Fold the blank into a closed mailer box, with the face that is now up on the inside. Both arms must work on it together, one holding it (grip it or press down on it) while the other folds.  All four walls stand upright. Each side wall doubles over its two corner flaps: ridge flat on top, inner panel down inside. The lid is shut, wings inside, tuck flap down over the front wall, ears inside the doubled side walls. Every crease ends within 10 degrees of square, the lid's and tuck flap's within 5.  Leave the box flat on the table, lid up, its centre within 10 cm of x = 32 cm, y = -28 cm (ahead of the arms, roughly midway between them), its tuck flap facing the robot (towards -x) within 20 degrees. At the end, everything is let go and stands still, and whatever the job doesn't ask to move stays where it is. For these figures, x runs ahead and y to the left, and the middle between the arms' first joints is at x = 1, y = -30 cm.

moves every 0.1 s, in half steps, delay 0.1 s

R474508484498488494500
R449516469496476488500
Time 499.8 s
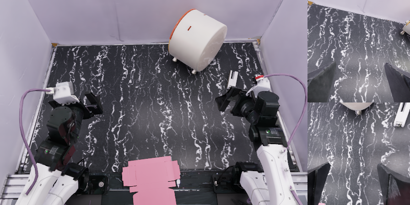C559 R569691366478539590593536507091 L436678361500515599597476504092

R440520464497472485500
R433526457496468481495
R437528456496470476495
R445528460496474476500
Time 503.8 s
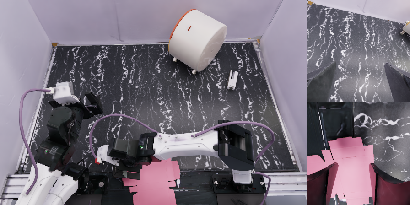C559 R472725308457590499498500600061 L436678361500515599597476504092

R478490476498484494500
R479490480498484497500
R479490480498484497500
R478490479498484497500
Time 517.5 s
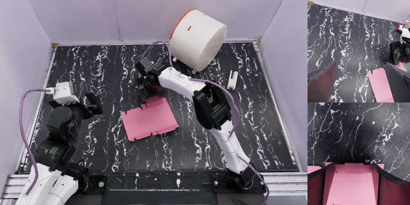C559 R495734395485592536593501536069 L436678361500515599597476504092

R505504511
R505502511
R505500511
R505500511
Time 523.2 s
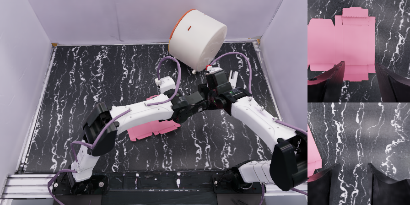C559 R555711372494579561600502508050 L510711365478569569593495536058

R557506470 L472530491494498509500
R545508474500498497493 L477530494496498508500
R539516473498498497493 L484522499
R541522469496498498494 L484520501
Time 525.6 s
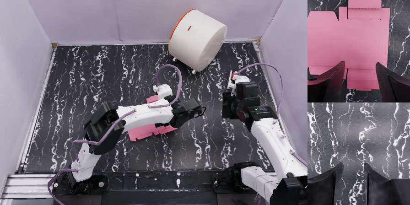C559 R574710363498575566600501503040 L506723364474571565593501537058

L501496502
L502496503
L502496503
L502496503
L501496502
L503496500
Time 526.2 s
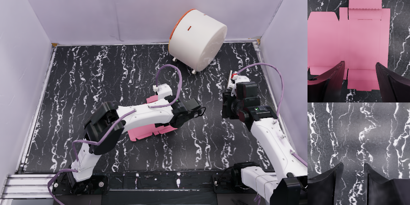C559 R574710363498575566600501503040 L506722364474571566593501537058

L503498500
hold
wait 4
L513498481504500499515
L525498463508502501515
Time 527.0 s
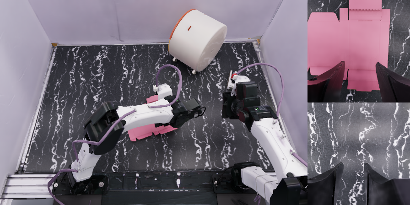C559 R574709363498575566600501503040 L506722365473570566593501537060

L522498465508502501511
L525500458509502503516
L520498466509500503515
L518496470512498504512
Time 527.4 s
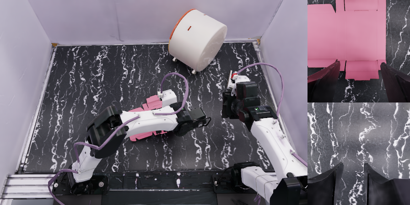C559 R574709364498575566600501503040 L510723359475567569594500534082

L515494480509498503500
L512498482507498500500
L508502487
L505506489
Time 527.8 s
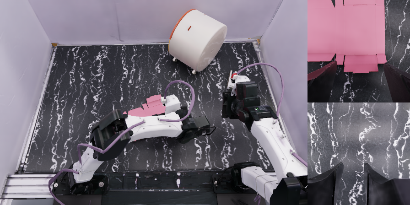C559 R574709364498575566600501503040 L512723355474564572594500533088

L504512488
L504516485
L504518485
L502518486
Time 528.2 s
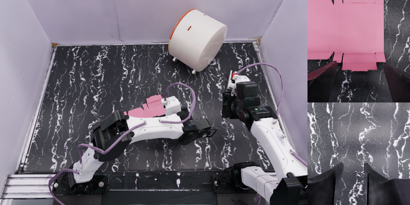C559 R574709364498575566600501503040 L513724354474564573594499534088

L499514488
L497510492
L497506495
L495506496
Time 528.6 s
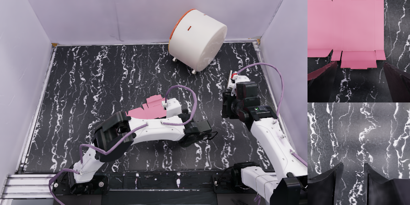C559 R574709364498575566600501503040 L513725353475564573594498534088

L495506496
L497506495
L495506496
L495506496
L498502497
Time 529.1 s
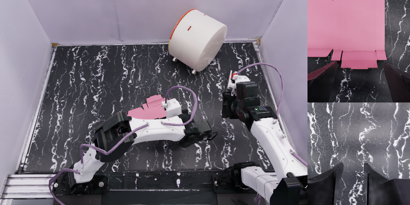C559 R574709364498575566600501503040 L513726353474564572594499535088

hold
hold
hold
hold
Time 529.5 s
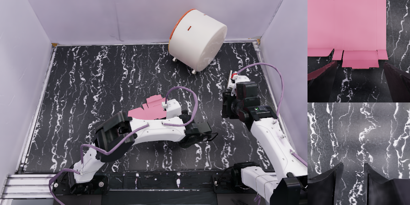C559 R574709364498575566600501503040 L513726352473564572594500535088

hold
L500508500
L502514499
L502520499
L503524498
L504524499
L506524498
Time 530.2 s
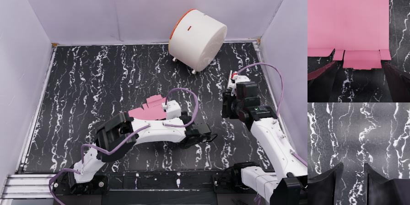C559 R574709364498575566600501503040 L512728352472563572594502535088

L507520500
L507514500
L508508501
L508506501
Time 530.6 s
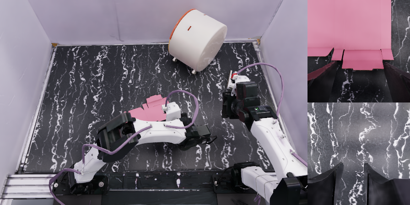C559 R574709364498575566600501503040 L512730352472563572594502535088

L506504501
L506504501
L506504501
L503502500
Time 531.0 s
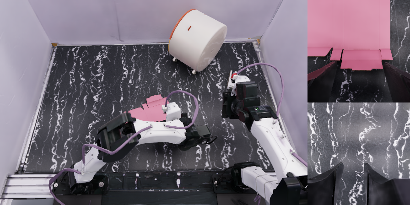C559 R574709364498575566600501503040 L513731352473563572594501535088

hold
hold
hold
L500498500498500501472
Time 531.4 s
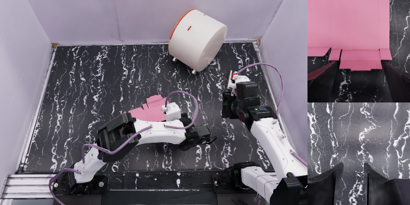C559 R574709364498575566600501503040 L513731352473564572594500535088

L500498500498500501472
L500498500498500501479
L500498500498500501492
L500498500498500501492
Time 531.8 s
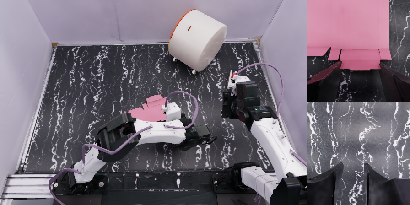C559 R574709364498575566600501503040 L513731352473564572594500535069

L500498500498500501492
hold
hold
hold
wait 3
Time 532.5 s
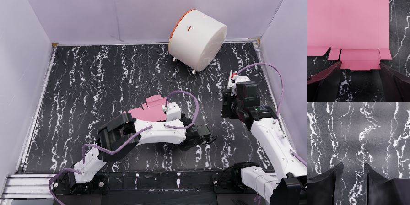C559 R574709364498575566600501503040 L513731352473563572594501535069

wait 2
L502492499
L502484499
L493486490500516500490
L481490484500532500490
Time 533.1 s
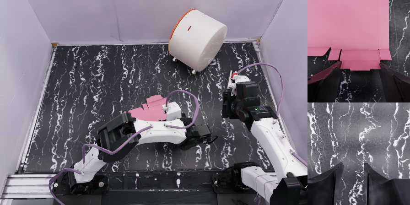C559 R574709364498575566600501503040 L513730352473564572594501535069

L471484476499546498490
L478462479501554492490
L499452484503558483490
L504464488503558483490
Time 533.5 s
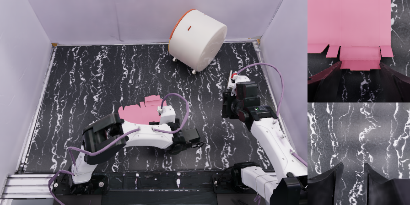C559 R574709364498575566600501503040 L505730349483564575598507517069

L499480488501560487490
L496490488500562490490
L497488492499562488490
L498482497501562484490
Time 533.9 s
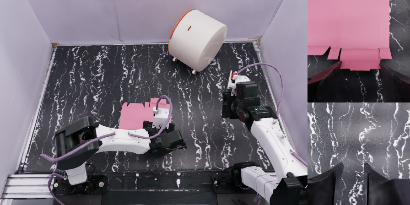C559 R574709364498575566600501503040 L500729345503566575599507491069

L498480504501560484490
L498480504502562486490
L498482504502564486490
L498482504502566486490
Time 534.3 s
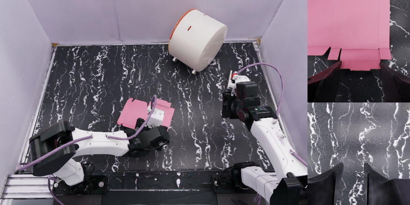C559 R574709364498575566600501503040 L494729345521568570594505466069

L496482505504566485490
L499480506504568485490
L500480507504570485490
L501480509504572485490
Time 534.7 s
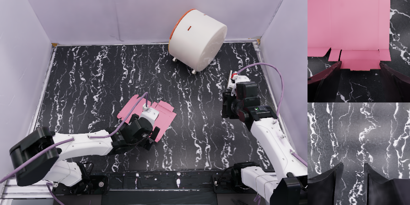C559 R574709364498575566600501503040 L489729347538570561583503444069

L501480509506572484490
L502482506506574484490
L505482507506576484490
L506482505507576483490
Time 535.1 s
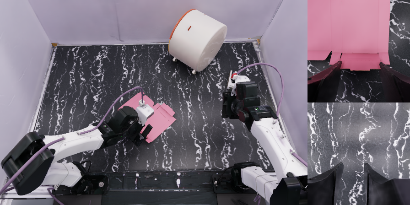C559 R574709364498575566600501503040 L484729351552571548567500426069

L506482505506576484490
L509482509507578485490
L510480515505576487490
L511478516506576484490
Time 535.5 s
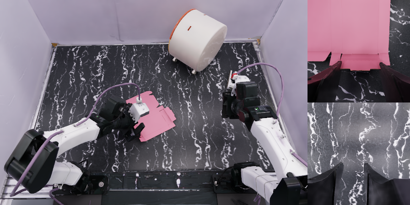C559 R574709364498575566600501503040 L480730354564571530545497411069

L511478516506576484490
L512480511505572482490
L514480502505560482490
L519476489504544488490
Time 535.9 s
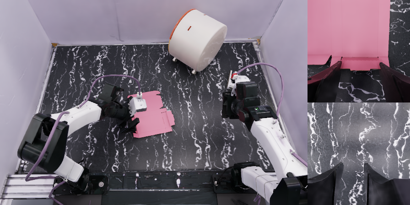C559 R574709364498575566600501503040 L479729360570571511519496402069

L522470482503528493490
L525464483502518496490
L525464487502514499490
L523466491501510502490
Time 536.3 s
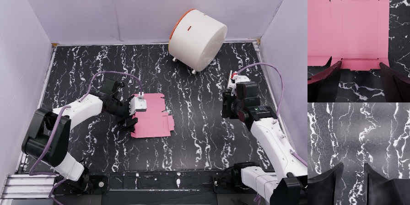C559 R574709364498575566600501503040 L479727359570572502507496400069

L518470497502506503490
L513476498
L510484498
L510488498502504496490
